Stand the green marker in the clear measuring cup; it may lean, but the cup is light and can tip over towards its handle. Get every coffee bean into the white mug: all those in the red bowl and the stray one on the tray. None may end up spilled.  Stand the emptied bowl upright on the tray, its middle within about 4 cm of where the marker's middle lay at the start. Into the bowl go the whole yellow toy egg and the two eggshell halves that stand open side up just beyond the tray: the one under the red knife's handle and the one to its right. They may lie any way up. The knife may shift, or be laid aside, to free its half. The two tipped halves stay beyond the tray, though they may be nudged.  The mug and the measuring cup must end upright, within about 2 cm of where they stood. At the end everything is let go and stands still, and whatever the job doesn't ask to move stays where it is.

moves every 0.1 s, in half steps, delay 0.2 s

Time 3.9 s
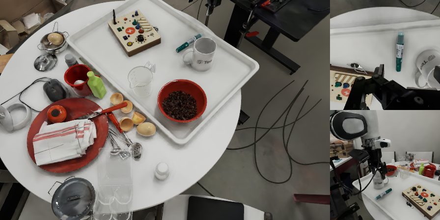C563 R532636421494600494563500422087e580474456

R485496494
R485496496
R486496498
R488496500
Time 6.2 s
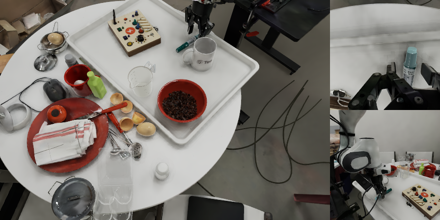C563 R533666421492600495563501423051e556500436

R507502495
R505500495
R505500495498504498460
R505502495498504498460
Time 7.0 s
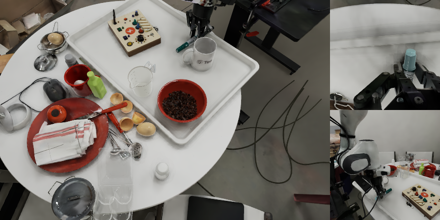C563 R534667420492599494563500422022e555502436

R501502504500502500479
R501502504502500500479
hold
hold
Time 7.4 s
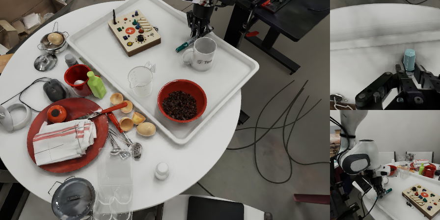C563 R534667420492599493561500421022e555502436

hold
hold
hold
hold
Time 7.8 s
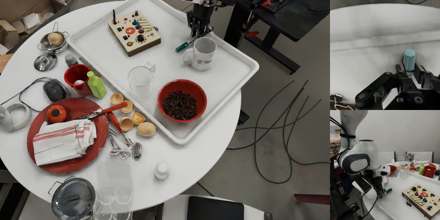C563 R534667420492599493561500421022e555502436

hold
hold
R505486505
R509472507
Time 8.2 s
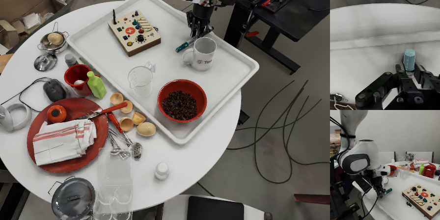C563 R534667420492599494562500421022e555502436

R509432507506496499490
R507392505510490498490
R483350483522476498490
R463320459534464496490
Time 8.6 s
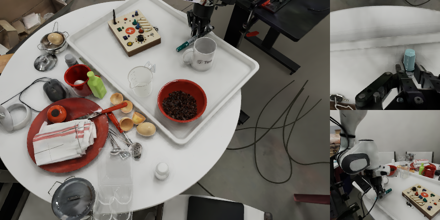C563 R534665421492600496563502422022e560498436

R442308433544452497490
R434310409550444496490
R416338398556436495490
R395368404562434496490
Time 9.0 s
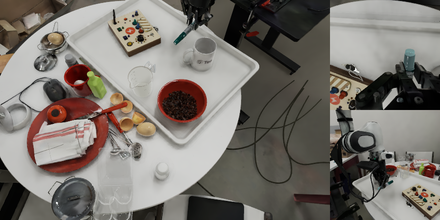C563 R527644414493599515578514440022e578485434

R372402414568432497490
R356424416573430500490
R350440413575428502490
R352450403578426503490
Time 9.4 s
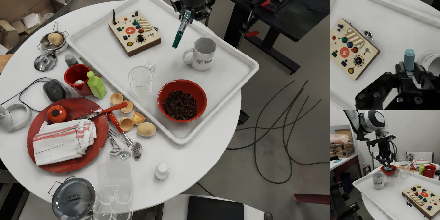C563 R513624398487590542596522481022e587486428

R353450395578424503490
R350446389580422503490
R350450387578424505490
R349458385576424506490
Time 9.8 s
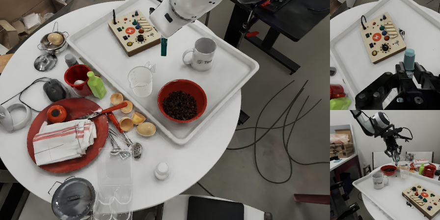C563 R498619387471574561596519522022e586500416

R367494396566434507490
R383528408558444507490
R414558433540464510490
R436576454526478510490
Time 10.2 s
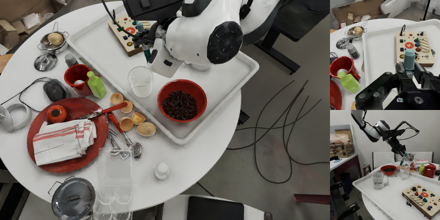C563 R482619373449553567581504559022e583519405

R454578467514490510490
R465570471506494511490
R469550475502498510490
R474534476500498510490
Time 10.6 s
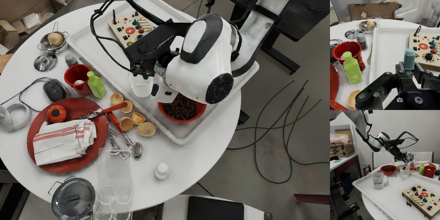C563 R478635369443546568575496566022e581537401

R476514478498500511490
R478498479498502511490
R479486481496502511490
R479478483496502511490
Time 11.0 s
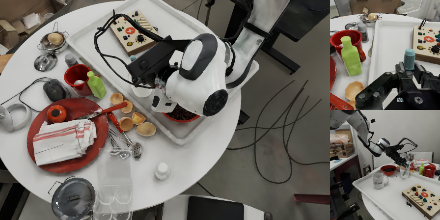C563 R478643368442545568574495567022e579546401

R480476487495502509490
R482474489495502509490
R482474491495502509524
R482474491497502509524
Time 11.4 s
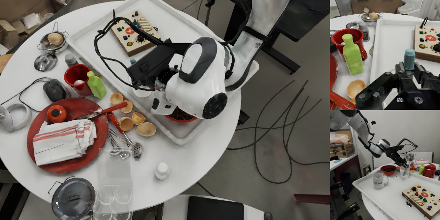C563 R477644367441545567574496567022e578548401

R485476492497502509524
R487484494497502507515
R493492497497502507506
hold
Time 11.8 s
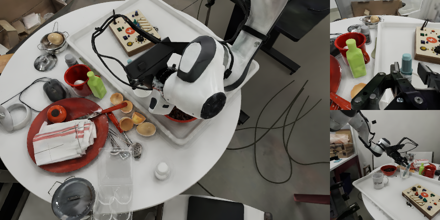C563 R475641366441544567575499566046e577548402

hold
hold
hold
hold
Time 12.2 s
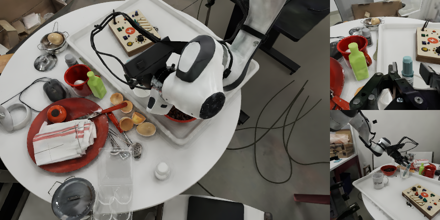C563 R475640366441544567575501566046e577548402

hold
R507496493
R516490485
R539476463496502499500
R560464446492504499500
R593458438471514499481
R619456438453524496481
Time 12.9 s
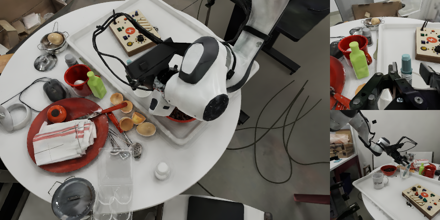C563 R479638361440544567575503566044e579546401

R641468446432534493483
R655480456421540491493
R659502458411544490500
R663518459407546489500
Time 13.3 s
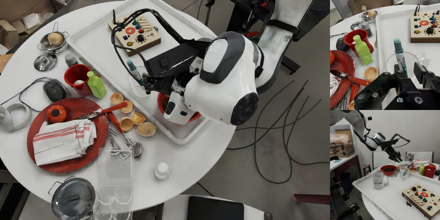C563 R493635350446559560582520554026e583537401

R669526466407546489500
R672526474409546489500
R672518486413546490500
R669508492417544489500
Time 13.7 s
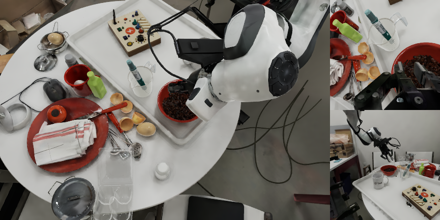C563 R514640339457583536590537523026e589519403

R639496509433536489500
R611488522448530490500
R568482531468520491500
R533480531481514493500
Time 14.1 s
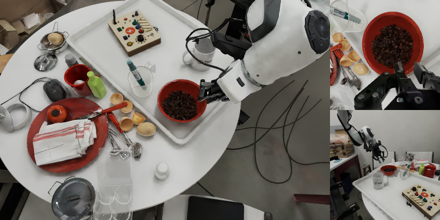C563 R536643334464593510593537493026e594507408

R510480527489508496500
R502482522491506497500
R501484518493504497500
R503486516493504497500
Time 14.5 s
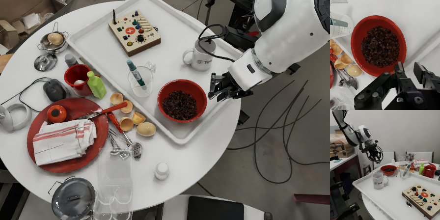C563 R538643336465593507593535488026e596503410

R503486516
R504490513
R504494510
R503498504
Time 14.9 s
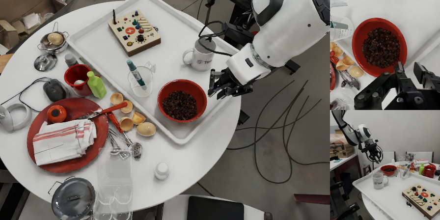C563 R539641337466594505593534485026e597501411

hold
R497504496
R497504496
R497504496
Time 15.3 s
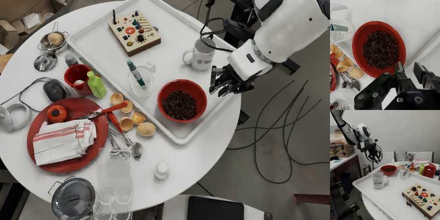C563 R539640338466594505593534485026e597500411

R495504497
R495504497
R497504496
R497504496
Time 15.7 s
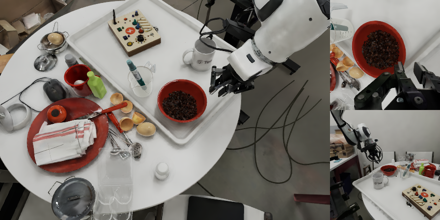C563 R539640338466594505593534486026e597500411

R497504496
R497504496
R497504496
R497504496
R497504496
R497504494
R497502496
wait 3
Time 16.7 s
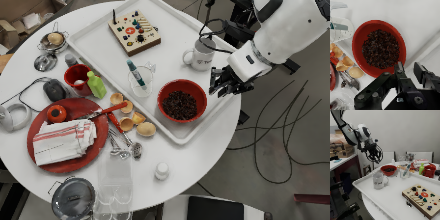C563 R539641338466594505593534486026e597500411

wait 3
R495512495
R488524488
R477554484
R468582479
R469592485
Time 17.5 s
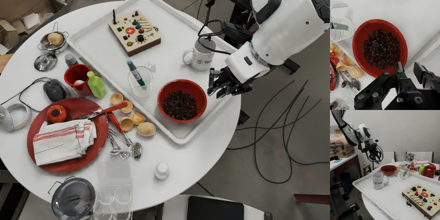C563 R537644337466594505593534486026e596504409

R474592490
R481576495
R489560498
R496540499
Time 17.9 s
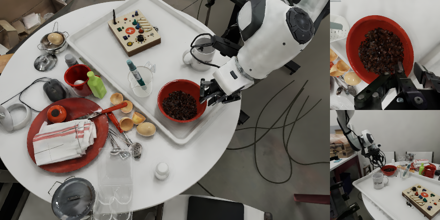C563 R532656337466594506593535486026e593512405

R502524500
R504512501
R507504503
R506500501
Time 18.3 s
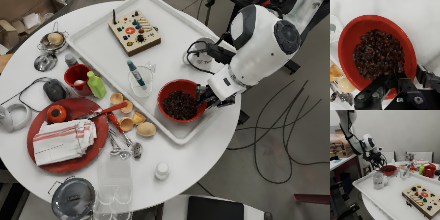C563 R532661338466594506593535486026e592516403

R507500503
R507500503
R507500505
R507500505500500500474
R507502505500500500474
R507502505500500500477
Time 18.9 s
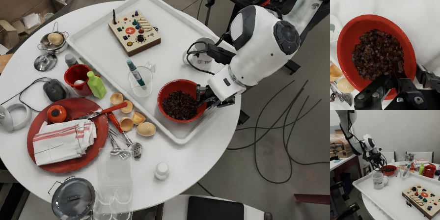C563 R532661338466594505593535486024e592516403

R507502505500500500487
R507500505
R507500505
R507500505
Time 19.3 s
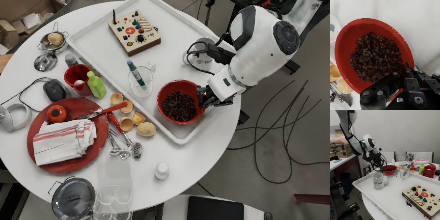C563 R532661338466594505593534486004e592516403

R507500505
R507498505
R507498505
R507498505
R507498505
R505498505
R505498503
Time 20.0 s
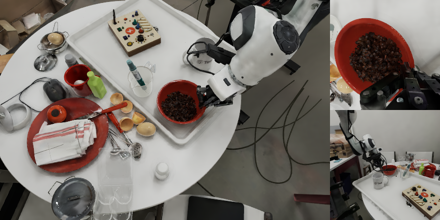C563 R532661338466594505593534487004e592516403

R501498504
R498498502
R496498503
R496498503
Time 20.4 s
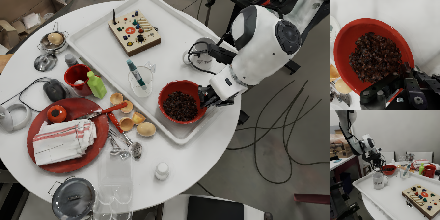C563 R533661338466594505593534486004e593516403

R496498503
R497492505
R499486506
R502466510
R504446512
R511420518500500498497
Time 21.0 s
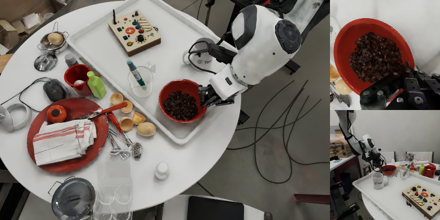C563 R534661339466594506593534486004e593514404

R519400527499498496497
R532388545499496492497
R545382562500494488497
R556382572501492484497
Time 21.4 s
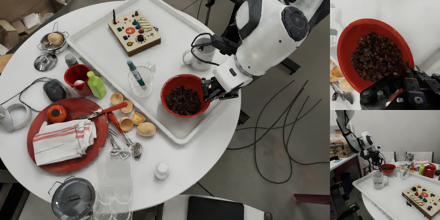C563 R537651343468595505594532486004e594504410

R565382576501490482497
R570390580501488480497
R568396582500488478497
R569402586500488476497
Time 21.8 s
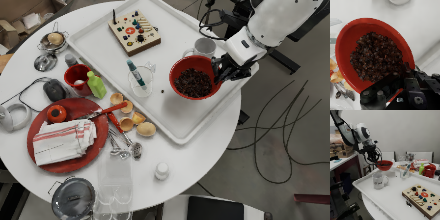C563 R545639352474597504596526488004e595492419

R569408588500488476497
R571410588498490476497
R571412586498490476497
R573416583498490476497
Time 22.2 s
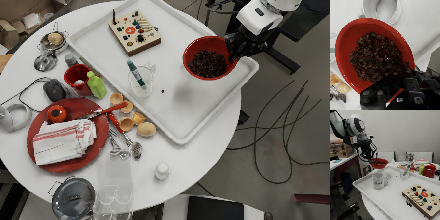C563 R556629364484599503598516493004e595480434

R573420583496490474497
R570444578496488474497
R567466574496488474497
R562490569496490474497
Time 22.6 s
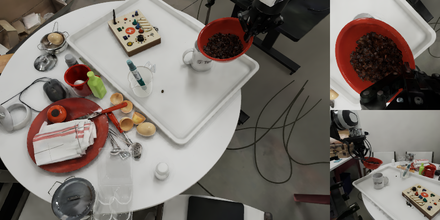C563 R567621377495600503600505496004e598472447

R557506564495490472497
R532496549494492466497
R508482535492494461497
R478462516493496455497
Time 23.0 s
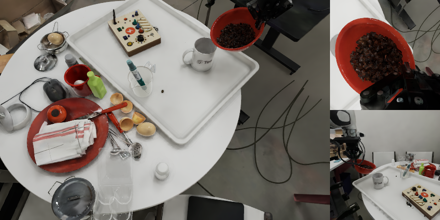C563 R578623390509600504600491500004e600469455

R462448500492498449497
R448440482491498447497
R440440469491500445497
R437444462491500445497
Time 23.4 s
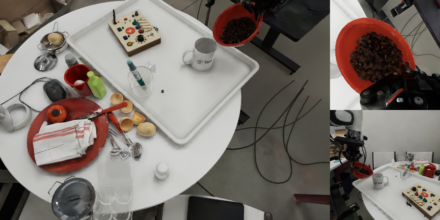C563 R576619397534594506594466500004e597469457

R432456456491500445497
R438470454491500455497
R443482451492500465497
R460492452492500477497
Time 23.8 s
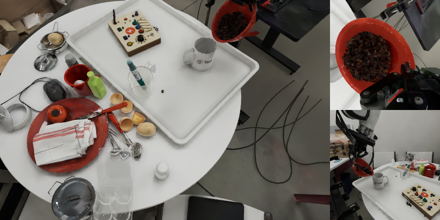C563 R570613397553585505585447499004e592470455

R472494454491498485497
R479492459490498489497
R481488461489500492497
R484486462489500492497
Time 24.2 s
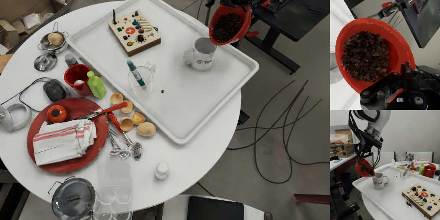C563 R567614396559581506581441499004e588473450

R484486462489502494497
R483488470491500495497
R485494480493500497497
R490498491
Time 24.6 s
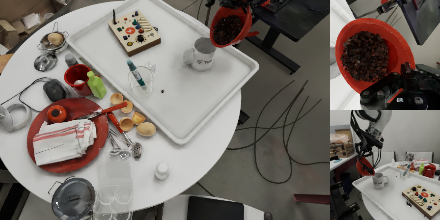C563 R566612393561579503580439501004e587474449

R496502499
R500502502
hold
R504498501
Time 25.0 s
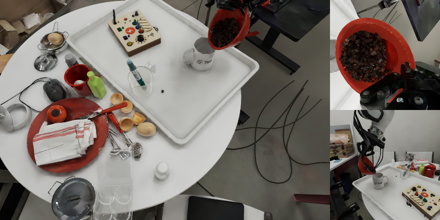C563 R565612391561579502579438502004e586474448

R504498501
R502498502
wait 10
R496496501498498488497
R488494502496498474497
R476496500497498468497
R459502495496500466497
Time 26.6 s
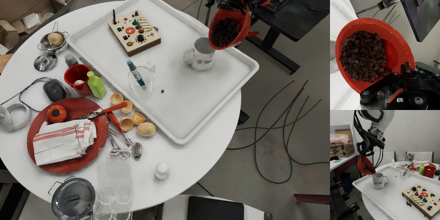C563 R566610392566575502575434503004e584475447

R458514491498500474497
R464520490499498482497
R474520488500498486497
R482514487500498488497
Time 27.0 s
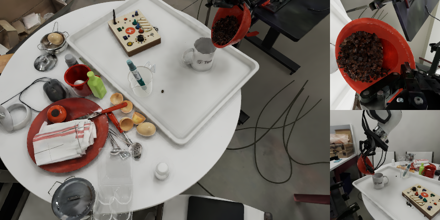C563 R562609393574568501567426503004e580478445

R482510489500498490497
R480508491498500490497
R481508493498500490497
R479510493498500490497
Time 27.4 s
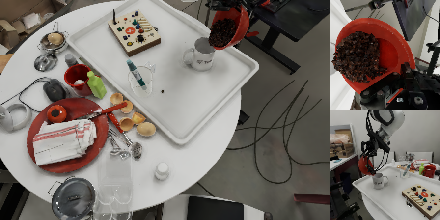C563 R562609392576565502565424504004e578480443

R479510493500500490497
R481510493500500490497
R481510493500500488497
R481510493498500488497
